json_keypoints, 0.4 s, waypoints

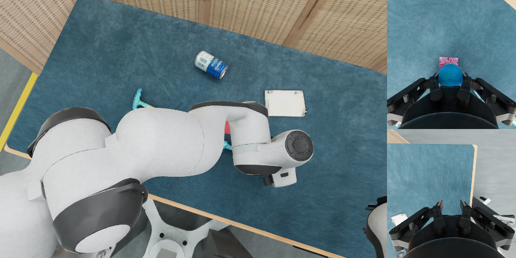R 294 -521 202, -1 0 -100, -100 2 1, 48. L 399 -242 37, 1 0 -100, -47 88 0, 53. Camera 244 -45 905, 23 6 -97, 27 -96 0
{"right": {"points": [295.0, -521.1, 322.3, 328.0, -521.8, 202.0, 260.1, -520.4, 202.5]}, "left": {"points": [398.2, -242.5, 156.8, 382.2, -209.8, 36.8, 416.3, -274.2, 36.8]}}

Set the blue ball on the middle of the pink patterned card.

{"right": {"points": [295.0, -521.1, 322.4, 328.1, -521.8, 202.1, 260.0, -520.4, 202.7]}, "left": {"points": [397.0, -241.7, 158.1, 373.6, -194.9, 38.1, 422.7, -287.5, 38.1]}}
